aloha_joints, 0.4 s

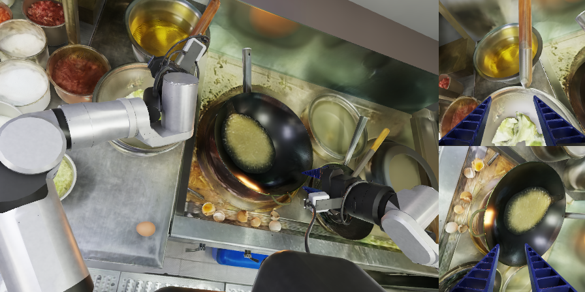R joints -107 -108 93 -126 77 -51 17, 385 -259 282, 38 32 -87, 80 36 48, 41. L joints -93 58 -79 -94 -136 -62 -150, 623 161 284, 82 2 -58, -15 -95 -26, 67. Camera 112 224 963, 40 -28 -87, 10 -93 35
[-1.629, 1.017, -1.378, -1.638, -2.380, -1.085, -2.625, 0.64, -1.859, -1.882, 1.615, -2.204, 1.346, -0.888, 0.302, 0.40]

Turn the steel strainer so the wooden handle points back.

done
